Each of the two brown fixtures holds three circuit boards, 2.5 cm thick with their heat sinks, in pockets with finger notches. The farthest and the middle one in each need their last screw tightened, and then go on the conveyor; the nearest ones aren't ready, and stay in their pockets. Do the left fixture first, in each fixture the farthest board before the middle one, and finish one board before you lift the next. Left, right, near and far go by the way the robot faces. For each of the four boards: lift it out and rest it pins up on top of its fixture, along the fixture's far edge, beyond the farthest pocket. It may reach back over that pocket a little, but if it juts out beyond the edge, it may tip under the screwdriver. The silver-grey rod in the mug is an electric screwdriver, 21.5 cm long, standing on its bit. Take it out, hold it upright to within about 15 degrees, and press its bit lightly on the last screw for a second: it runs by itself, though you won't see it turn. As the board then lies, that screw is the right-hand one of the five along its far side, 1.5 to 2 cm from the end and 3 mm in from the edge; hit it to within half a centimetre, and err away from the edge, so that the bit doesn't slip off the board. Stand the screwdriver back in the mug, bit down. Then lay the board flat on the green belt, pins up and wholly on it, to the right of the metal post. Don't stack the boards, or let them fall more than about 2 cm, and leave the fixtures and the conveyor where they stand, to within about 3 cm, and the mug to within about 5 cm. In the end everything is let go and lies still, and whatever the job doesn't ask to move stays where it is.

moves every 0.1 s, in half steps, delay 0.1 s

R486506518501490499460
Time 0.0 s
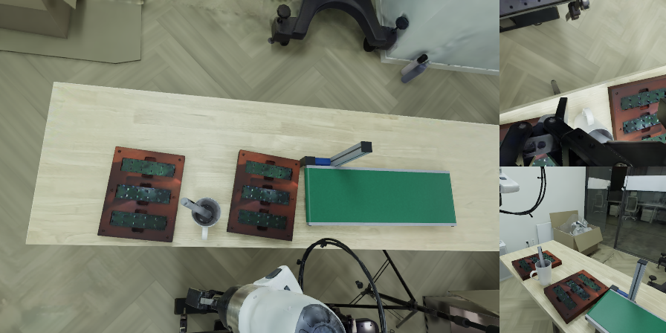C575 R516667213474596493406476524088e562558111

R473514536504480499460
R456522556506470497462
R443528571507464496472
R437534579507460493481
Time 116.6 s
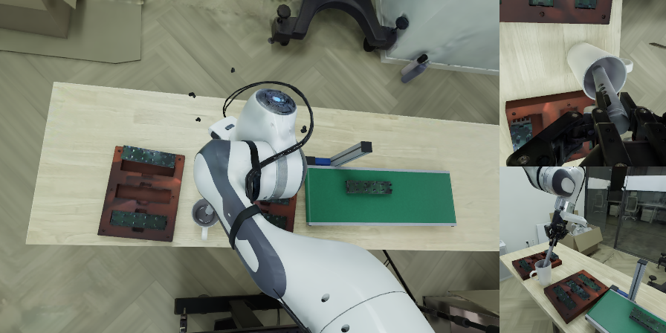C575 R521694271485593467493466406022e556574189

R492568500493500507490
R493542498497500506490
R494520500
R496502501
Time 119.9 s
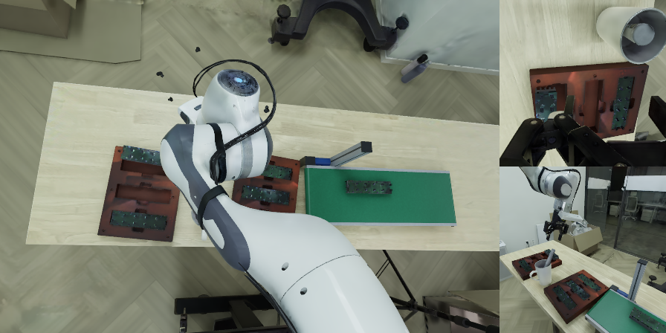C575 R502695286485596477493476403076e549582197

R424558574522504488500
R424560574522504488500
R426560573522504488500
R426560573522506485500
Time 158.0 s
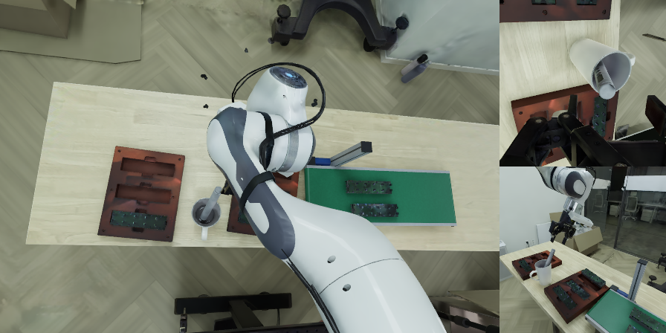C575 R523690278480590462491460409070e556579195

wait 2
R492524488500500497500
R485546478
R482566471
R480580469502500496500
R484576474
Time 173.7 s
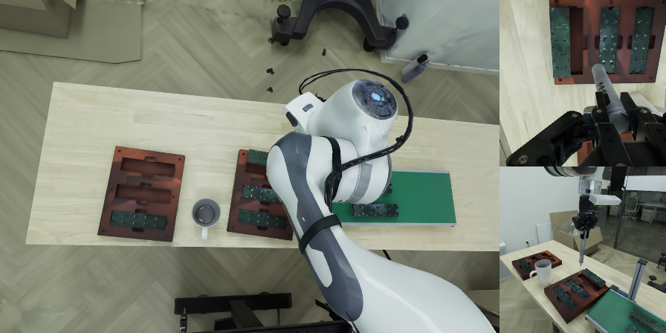C575 R558673288495600496487495401022e561565178

R411454441504502513490
R412454442504502513490
R412456442504502513490
R412456445502500511490
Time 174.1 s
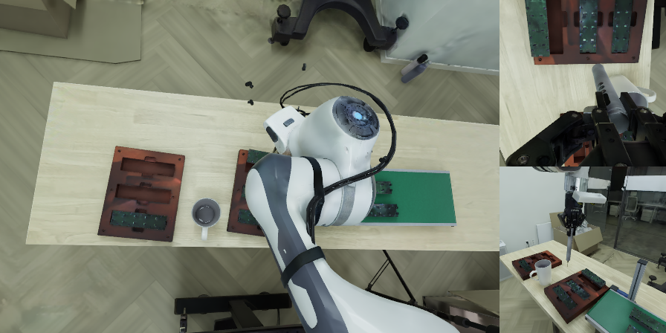C575 R544671277491599495486493401022e559561170

R415456448504500510490
R435458464505500509490
R440460470505502509490
R447460475505502509490
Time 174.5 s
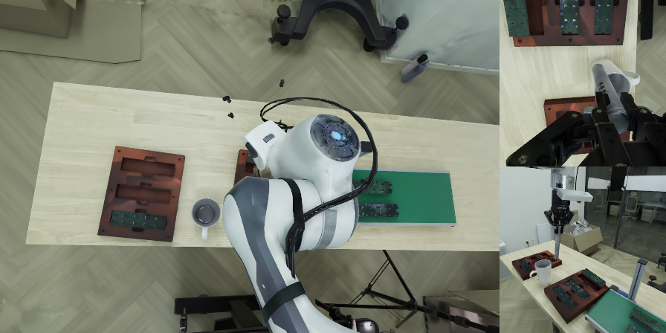C575 R535669269489599494487492401022e557559163

R447462478504502510490
R451462482504500510490
R455462487505500509490
R459462491505500509490
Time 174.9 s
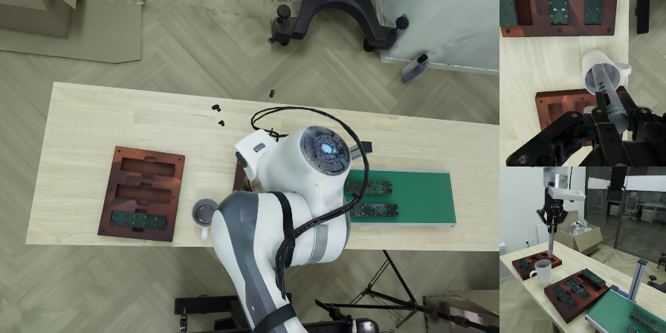C575 R530668265487599493487492401022e556557160

R462464494505500509490
R463464495504500507490
R465464497504500507490
R463464498504500507490
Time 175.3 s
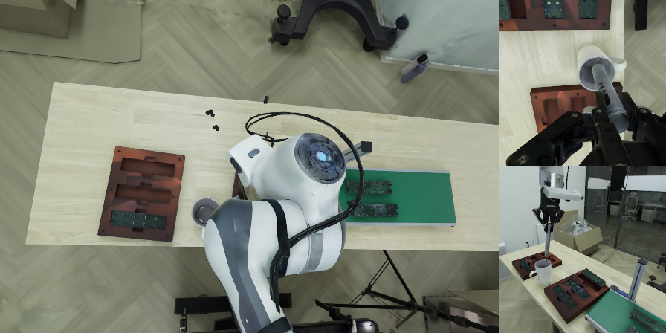C575 R528668263486599493487491401022e556557158

R467464500504500507490
R471466504504500507490
R476466506505500506490
R477466507505500506490
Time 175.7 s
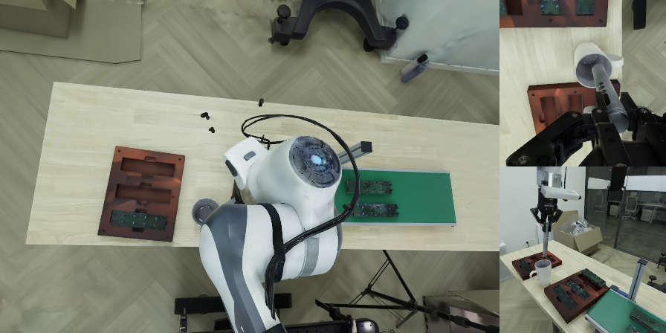C575 R526668262486599493487491401022e555557157

R478466509505500506490
R478466509505500506490
R481470509505500506490
R488478508
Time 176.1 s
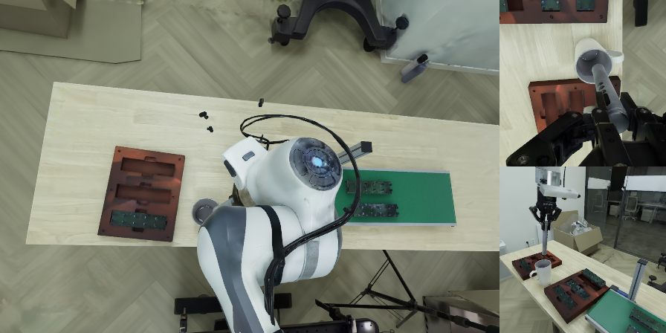C575 R524665262484599495486493401022e555556155

R495488507
R500498506
R500502506
R501504504
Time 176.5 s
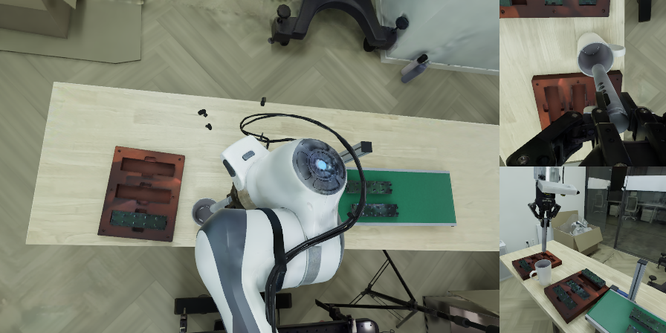C575 R523663262483599496486494401022e555556154

R501504504
R501504504
R501504504
R501504504
R501502504
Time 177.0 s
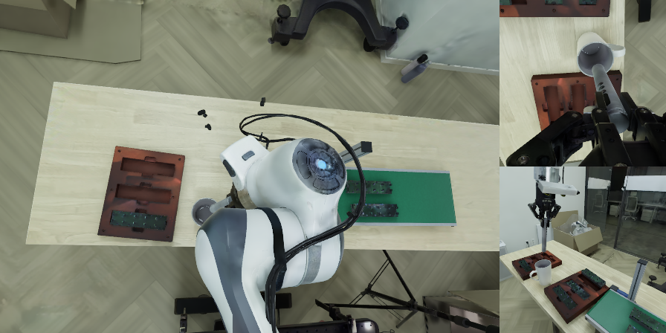C575 R523663262483598496487494401022e555556154

hold
hold
hold
hold
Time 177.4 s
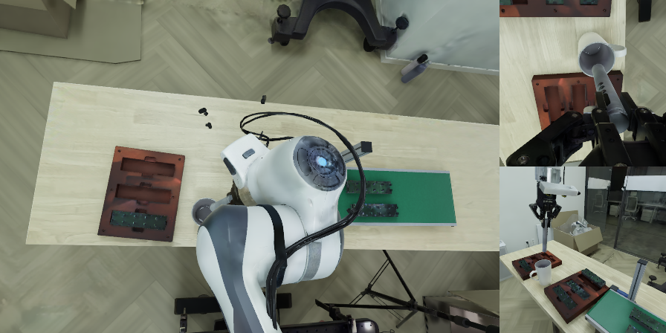C575 R523664263483598496487494401022e555556155

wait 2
R503524497497500506490
R504550499495500510490
R510578499494500514490
R515598502494500517490
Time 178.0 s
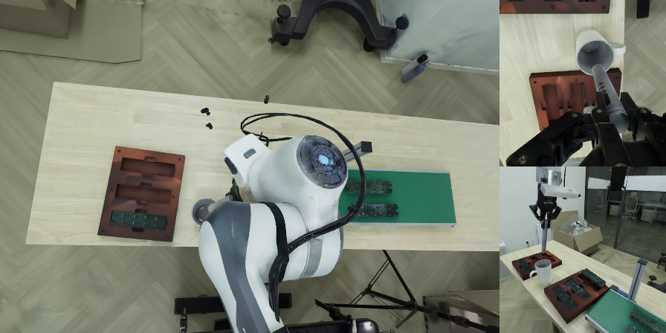C575 R523667263479598494488491401022e556557158

R518606502495500518490
R520608501495502518490
R517606501495502518490
R517604501496500517490
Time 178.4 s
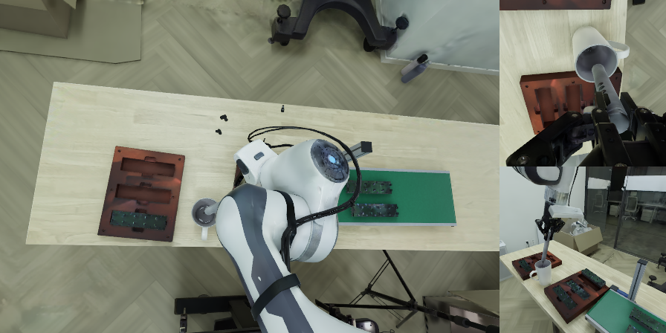C575 R525682264468594490489485402022e557560167

R513602499498500515490
R509602498498500513490
R502590496498500507490
R496578496
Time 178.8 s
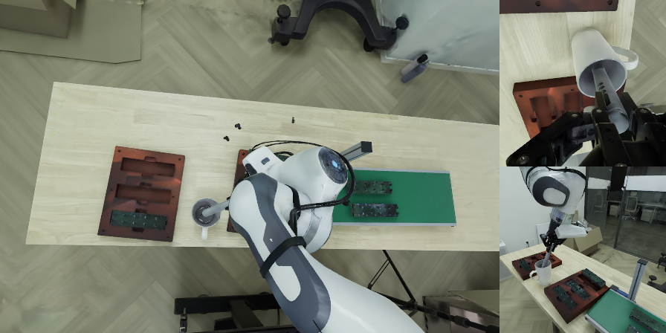C575 R526697263461591487490482402022e559565176

R494552497
R494528500
R493512501
R494504503
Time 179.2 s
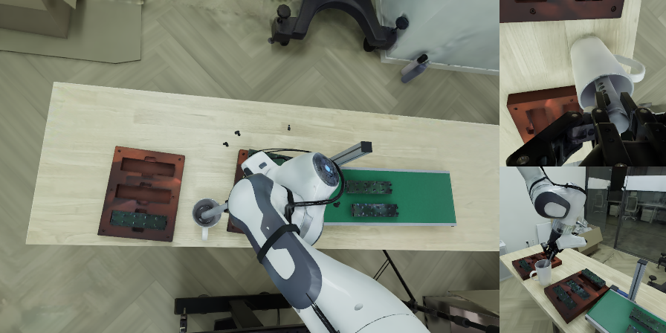C575 R526703263460591486490481402022e559567181

R497502503504500499540
R499504501503500497540
R497504500503500497540
R497504497503500497539
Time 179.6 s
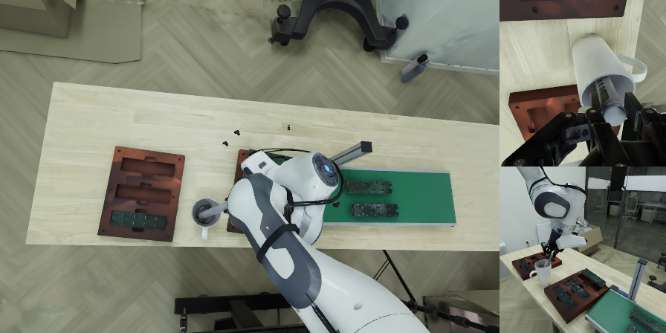C575 R526703264460591487490482402035e559567181

R499504496501500499530
R499504493501500499521
R502504493499500499512
R503502492
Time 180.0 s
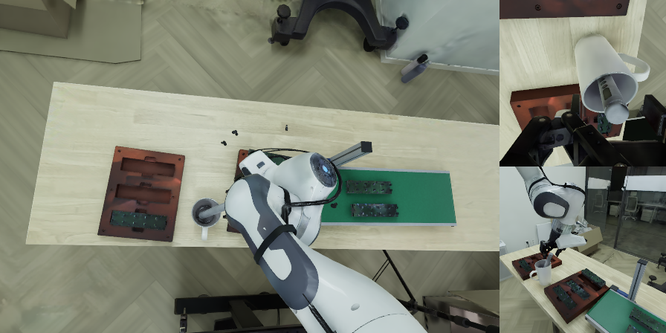C575 R525703264461591488490483402070e559567181

R503500494
R503500497
hold
hold
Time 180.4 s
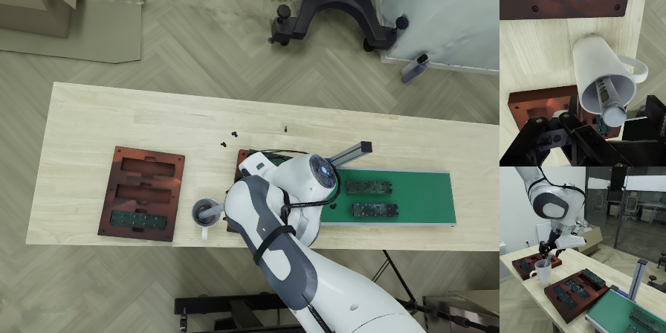C575 R526704263461591488490483402070e559567180

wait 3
R514470503
R524442505
R540410515501500499506
R554386518500500497506
R562418535500500492505
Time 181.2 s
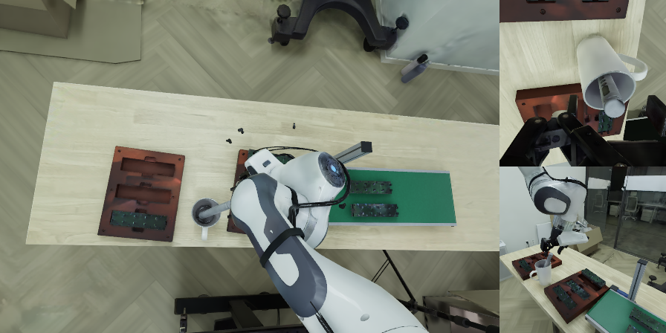C575 R530696266461592490489485402076e559565177

R569458548502500487500
R564500555501500486500
R559530562499500484500
R556548573501500483500
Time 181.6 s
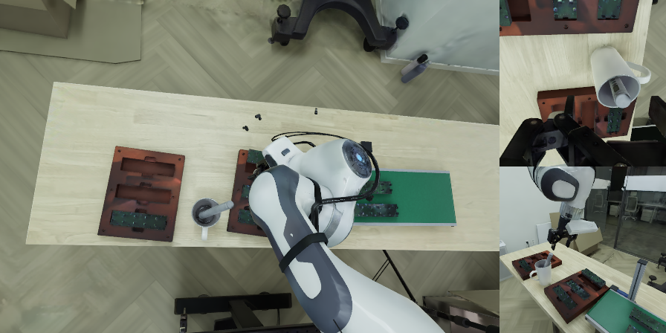C575 R540690272468594494488489401076e560564176

R556556582502500482500
R553560587505502482500
R552562590505502482500
R550560590505502482500
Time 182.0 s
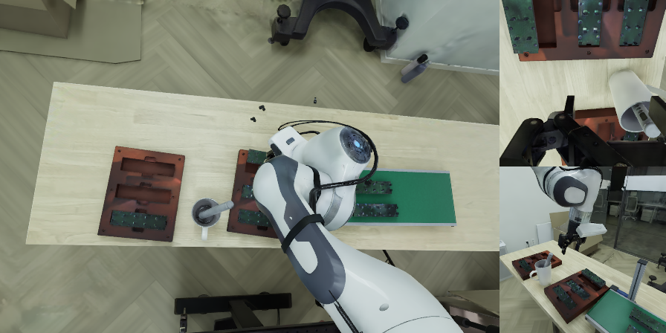C575 R548696281476597496487493401076e561569183

R550560590507500480500
R550560593507500480500
R550562590507502480500
R550564590507502480500
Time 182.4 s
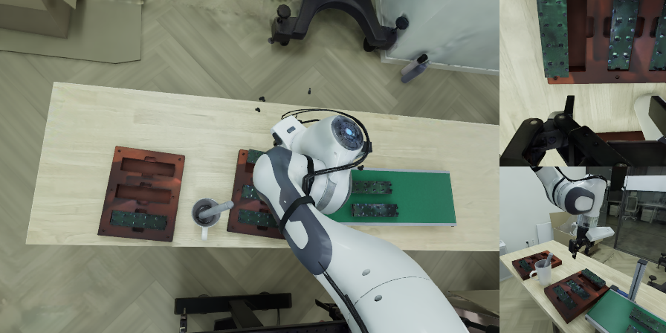C575 R555703292485599500487498401076e562575191

R551564592507502480500
R551566592507502480500
R536550570505502485500
R531554561503502486500
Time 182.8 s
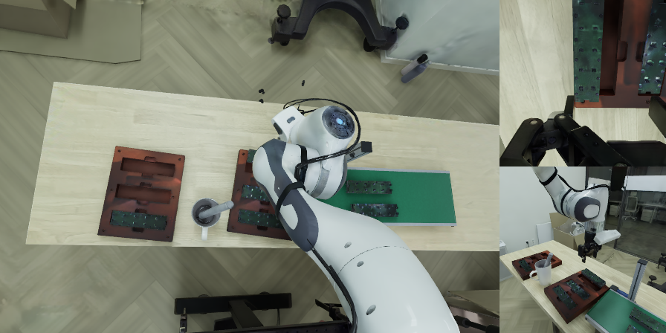C575 R562710302494600504486503401076e561582198

R526554552503502489500
R526554549503502489500
R522546539502502493500
R517546531500502494500
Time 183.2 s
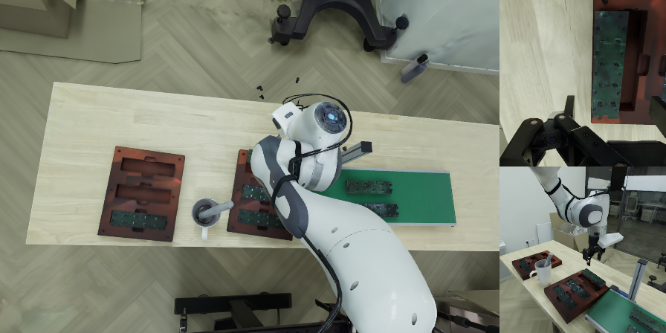C575 R564716307498600506486506401076e560588202

R513542523
R510542520
R511540517
R511538517500500494500
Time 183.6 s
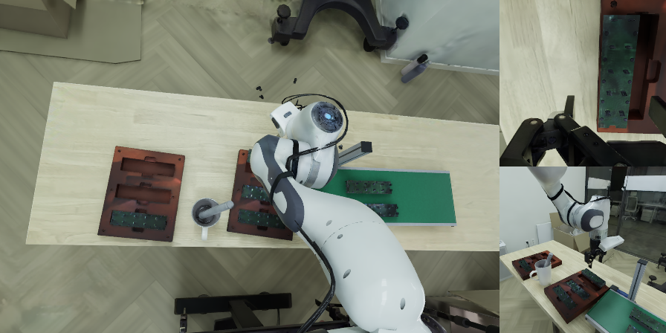C575 R565720309498600506486506401076e560591205

R511536515
R511532515
R508530512
R508528512
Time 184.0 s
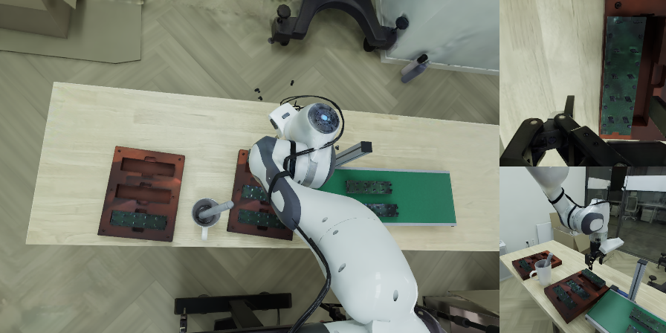C575 R566722309499600506487506401076e560593206

R508524512
R508522512
R507518510
R507518510
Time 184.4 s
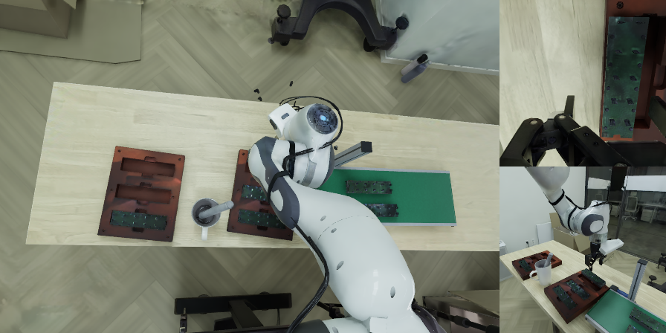C575 R566723310499600507487506401076e560594206

R508516509
R508516509
R507516507
R504512504
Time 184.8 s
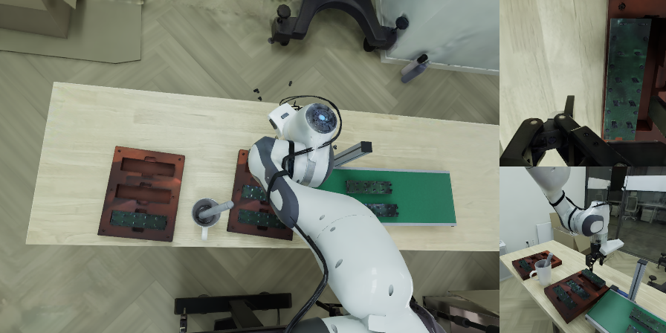C575 R566725310500600506487506401076e560595207

R501506504
hold
hold
R500496497
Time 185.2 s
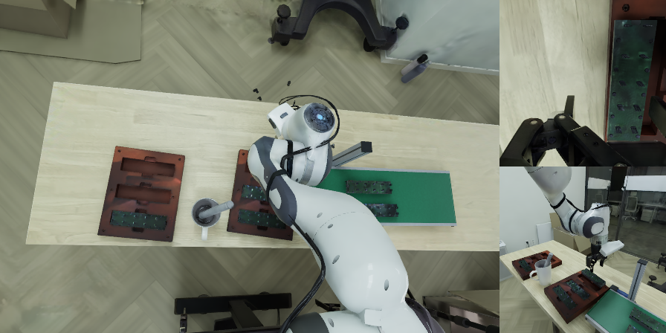C575 R566726311501600507486507401076e560596208

R500498497
R500498494
R500498494
R500498494
R500498494
R500498494
R500498494
R498516486496502501500
R494534476493502501500
R496548469491502502500
R496556466490500501500
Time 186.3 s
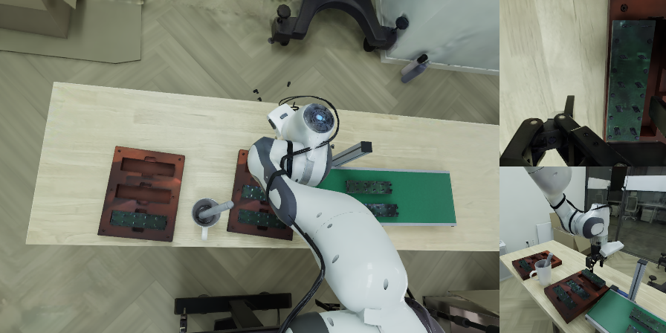C575 R566728309501600505486505401076e560597208

R494552470490500501500
R495544477493500501500
R495534483
R495526486496500501500
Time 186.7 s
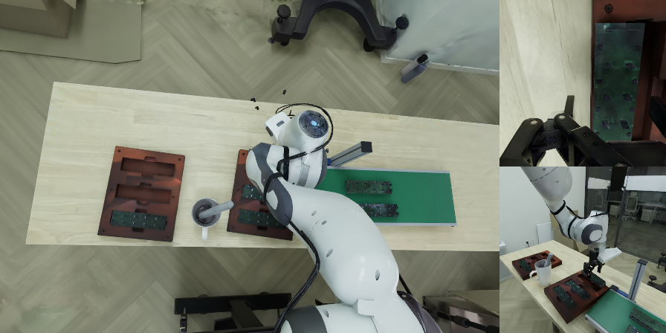C575 R566735305501600501486501401076e560600210

R495518491
R495512494
R494506497499500501460
R496504498499500501460
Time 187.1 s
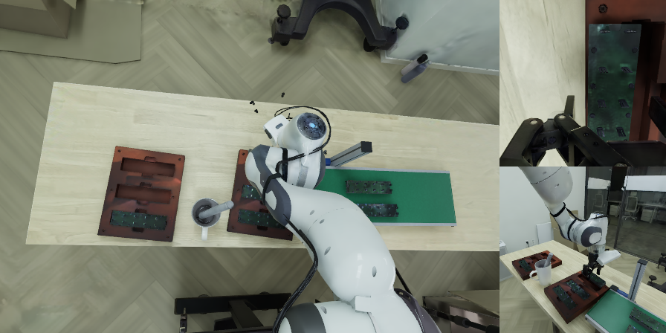C575 R566737304501600500486500401073e560601210

R496504498499500501460
R496504498499500501460
R496504498499500501460
R496504498499500501460
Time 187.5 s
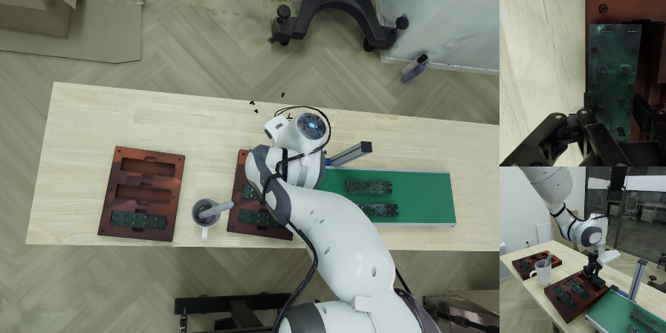C575 R566737304501600500486500401040e560601210

R496506496499500501460
R496506496499500501460
R496506496499500501460
R496506496
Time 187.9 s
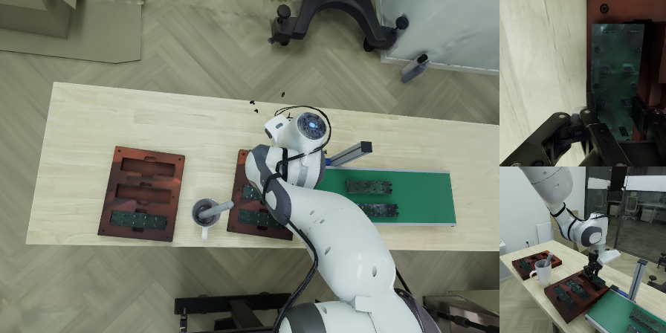C575 R566737304501600500486500401040e560601210

R496506496
R496506496
R496506496
R496476496
R496446496
R500400492
R508354490
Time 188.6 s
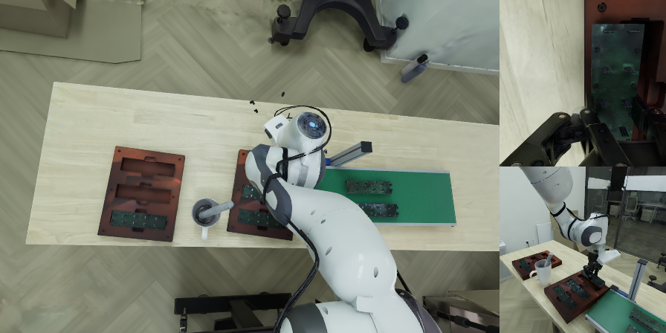C575 R566735304500600499486499401040e561598209

R528358469
R545378443503500497490
R560410421
R547442427
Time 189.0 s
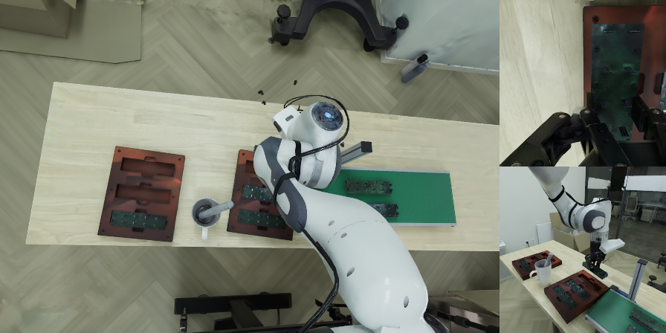C575 R570719301501600499485499401040e562589203

R551460429504494499490
R557468432507492499490
R565472432509492498490
R575470431510494496490
